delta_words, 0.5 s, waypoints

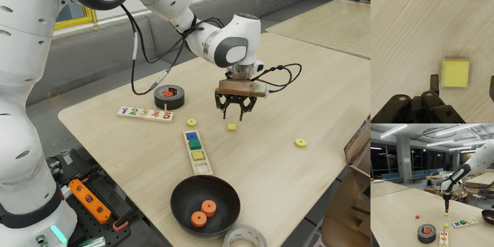R 171 545 754, 0 100 -1, -99 0 17, 50. Camera 602, 0 61 79, 100 0 0

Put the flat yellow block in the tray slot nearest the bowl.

R right 4 down 8 away 4 tipaway 1 cw 1 close 1
